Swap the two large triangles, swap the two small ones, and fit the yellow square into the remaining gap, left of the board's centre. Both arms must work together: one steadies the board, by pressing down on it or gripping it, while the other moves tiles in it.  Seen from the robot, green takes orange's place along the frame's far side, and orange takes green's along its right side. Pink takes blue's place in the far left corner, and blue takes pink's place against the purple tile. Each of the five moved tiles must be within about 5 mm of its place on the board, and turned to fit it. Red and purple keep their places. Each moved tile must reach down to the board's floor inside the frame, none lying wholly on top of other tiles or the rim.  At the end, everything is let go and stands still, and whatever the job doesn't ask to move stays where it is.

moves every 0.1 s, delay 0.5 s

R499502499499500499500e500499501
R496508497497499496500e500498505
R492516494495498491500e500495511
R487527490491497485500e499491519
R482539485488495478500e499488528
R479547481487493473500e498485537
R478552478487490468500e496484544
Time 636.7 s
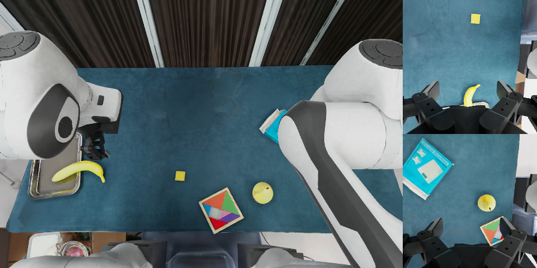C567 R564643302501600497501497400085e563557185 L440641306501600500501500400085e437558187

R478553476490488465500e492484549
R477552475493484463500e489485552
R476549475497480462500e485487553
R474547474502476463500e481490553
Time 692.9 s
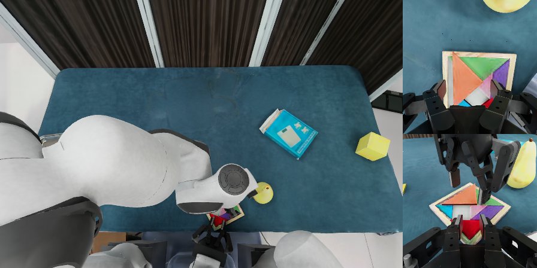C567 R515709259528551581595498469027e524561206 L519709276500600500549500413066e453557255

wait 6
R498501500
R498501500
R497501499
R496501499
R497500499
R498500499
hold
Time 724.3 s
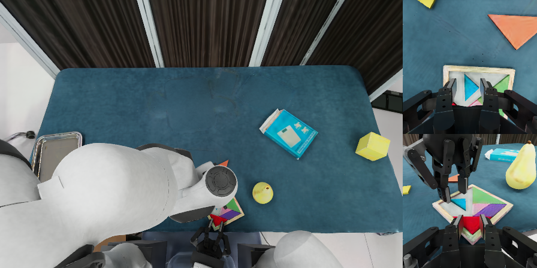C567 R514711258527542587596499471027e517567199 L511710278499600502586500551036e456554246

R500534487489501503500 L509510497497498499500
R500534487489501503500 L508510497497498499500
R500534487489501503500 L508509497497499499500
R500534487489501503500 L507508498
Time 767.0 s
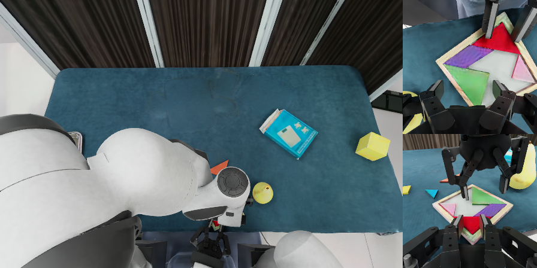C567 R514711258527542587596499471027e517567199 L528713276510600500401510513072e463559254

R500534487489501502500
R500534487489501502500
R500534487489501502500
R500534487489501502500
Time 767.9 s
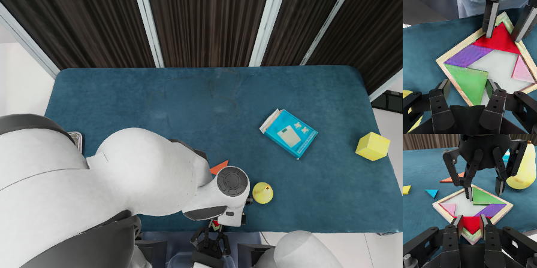C567 R514711258527542587596499471027e517567199 L528713276510599500401510513055e463559254

R500534487489501502500
R500534487489501502500
R500534487489501502500
R500534487489501502500
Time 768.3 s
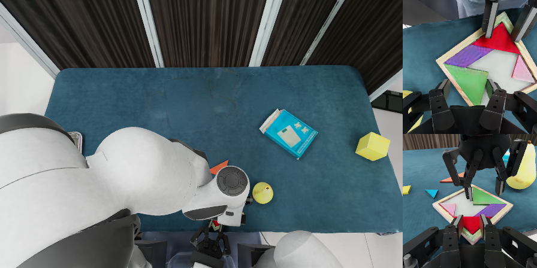C567 R514711258527542587596499471027e517567199 L528713276510600499401510513055e463559254

R500534487489501502500
R500534487489501502500
R500534487489501502500
R500534487489501502500
R500534487489501502500 L502500499
R500534487489501502500 L502500498
R500534487489501502500 L503500498
R500534487489501502500 L503500497
R500534487489501502500 L503500497
R500534487489501502500 L504500496501500501500
R500534487489501502500 L505499496
R500534487489501502500 L505499496501500503500
R500534487489501502500 L505498496502500504500
R500534487489501502500 L506498496503500505500
R500534487489501502500 L506497496503499505500
R500534487489501502500 L506496496504499505500
R500534487489501502500 L505495496504498505500
R500534487489501502500 L505495496505497506500
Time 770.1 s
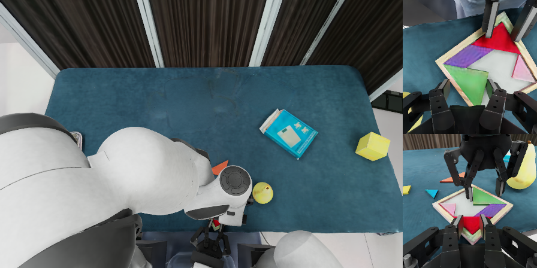C567 R514711258527542587596499471027e517567199 L528713276507600499401507514055e463559254

R500534487489501502500 L505495496505496505500
R500534487489501502500 L505495496506495505500
R500534487489501502500 L505495496505496503500
R500534487489501502500 L505495496504497501500
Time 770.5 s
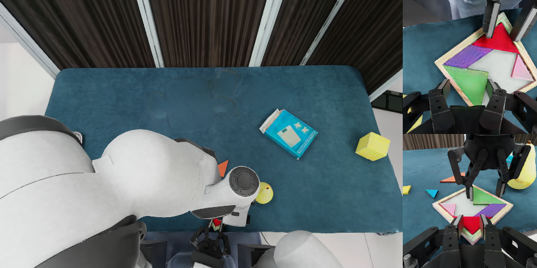C567 R514711258527542587596499471027e517567199 L528713275501600500401501514055e465559253

R500534487489501502500 L505495496504498500500
R500534487489501502500 L505495496503498499500
R500534487489501502500 L505496496503498499500
R500534487489501502500 L505496496503498499500
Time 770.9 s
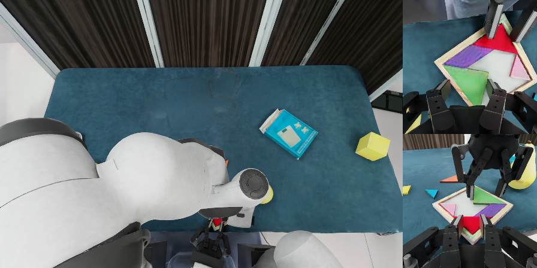C567 R514711258527542587596499471027e517567199 L528713276495600502401495512055e466559252

R500534487489501502500 L505496496503498499500
R500534487489501502500 L505495496503498499500
R500534487489501502500 L505496496502500496500
R500534487489501502500 L506497495501502493500
R500534487489501502500 L505498496500502490500
R500534487489501502500 L505499496499502487500
R500534487489501502500 L504499496498501486500
R500534487489501502500 L502499497497501486500
R500534487489501502500 L502500497498500489500
R500534487489501502500 L502501497499500492500
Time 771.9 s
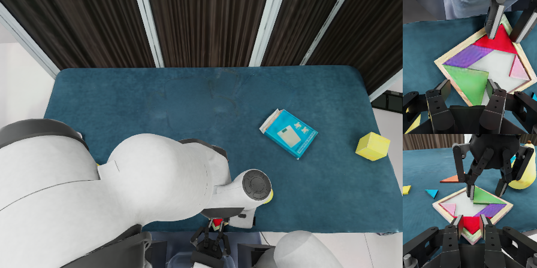C567 R514711258527542587596499471027e517567199 L528713276496600502401496512055e466559253

R500534487489501502500 L503501497500500495500
R500534487489501502500 L503501496500500496500
R500534487489501502500 L503501496500500496500
R500534487489501502500 L503501496500500496500
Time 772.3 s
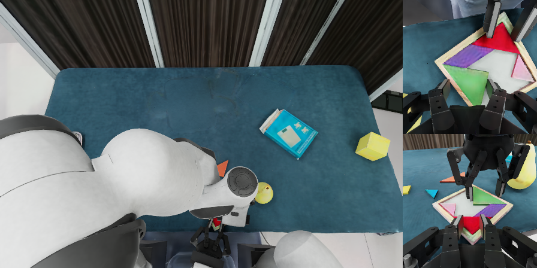C567 R514711258527542587596499471027e517567199 L528713276506600499401506513055e464560254

R500534487489501502500 L503501496500500496500
R500534487489501502500 L503501496500500496500
R500534487489501502500 L503501496500500496500
R500534487489501502500 L503501496500500497500
R500534487489501502500 L503501496500500497500
R500534487489501502500 L503501496500500497500
R500534487489501502500 L503501496500500497500
R500534487489501502500 L504500496
R500534487489501502500 L504499495501500498500
R500534487489501502500 L504497495
R500534487489501502500 L505497495501500500500
R500534487489501502500 L505497495502500501500
R500534487489501502500 L505496494502500503500
R500534487489501502500 L505496494503500504500
R500534487489501502500 L505495494504500505500
R500534487489501502500 L505494494504499505500
R500534487489501502500 L505493494505498506500
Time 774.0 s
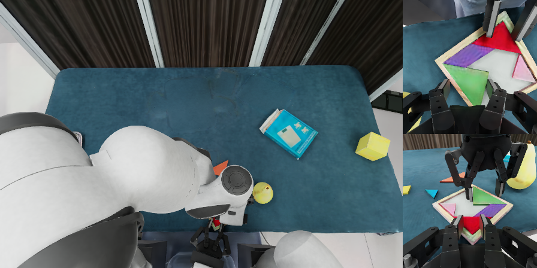C567 R514711258527542587596499471027e517567199 L528713276507600499401507513055e464560255

R500534487489501502500 L504493494505497506500
R500534487489501502500 L504492494506496506500
R500534487489501502500 L504492494506495505500
R500534487489501502500 L504491495507495505500
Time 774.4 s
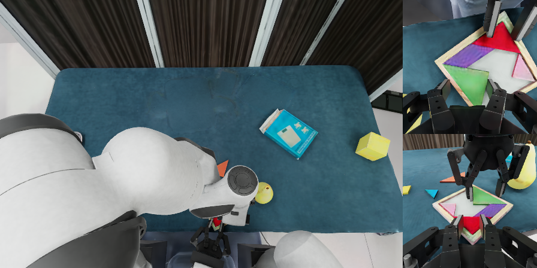C567 R514711258527542587596499471027e517567199 L528713276502600499401502514055e465560254

R500534487489501502500 L504491495507494505500
R500534487489501502500 L504490495507494505500
R500534487489501502500 L505490495507493505500
R500534487489501502500 L505490496508493505500
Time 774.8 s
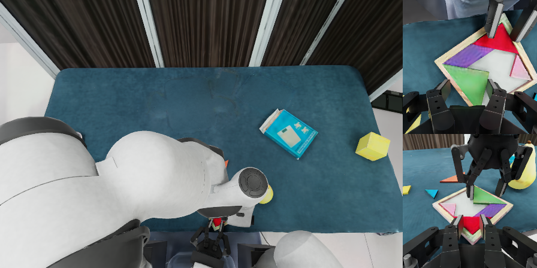C567 R514711258527542587596499471027e517567199 L528713276495600501401495512055e466560253

R500534487489501502500 L505490496508494504500
R500534487489501502500 L505490497508494504500
R500534487489501502500 L506491497508494503500
R500534487489501502500 L506492498508494503500
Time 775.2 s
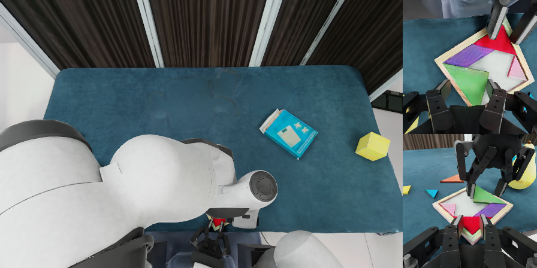C567 R514711258527542587596499471027e517567199 L528712276488599503401488507055e467560252

R500534487489501502500 L506492499508495503500
R500534487489501502500 L506493499508495503500
R500534487489501502500 L506494499507495503500
R500534487489501502500 L506495500507495502500
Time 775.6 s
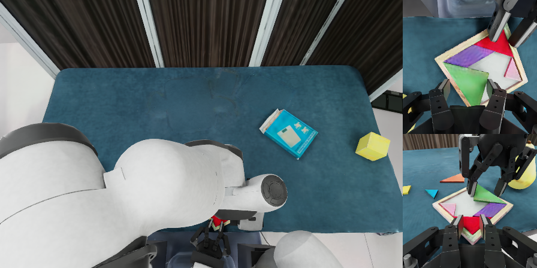C567 R514711258527542587596499471027e517567199 L527711275481598506402481501055e468560250

R500534487489501502500 L506496501507496502500
R500534487489501502500 L506497502506497500500
R500534487489501502500 L507498504505498499500
R500534487489501502500 L507498505505498499500
